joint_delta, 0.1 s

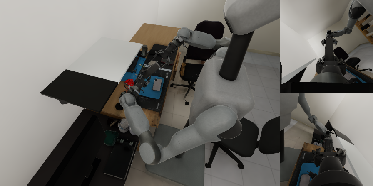R joints 60 -22 -81 121 41 5 -63, 375 -229 357, 42 78 -46, 82 -10 57, 89. L joints 14 -66 29 -82 -31 -30 49, 421 -184 300, -21 -97 12, -82 10 -57, 50. Camera 229 561 963, 22 -61 -76, -94 -33 0

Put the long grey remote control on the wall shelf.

R499511491502498501514487 L500500500500500500500457
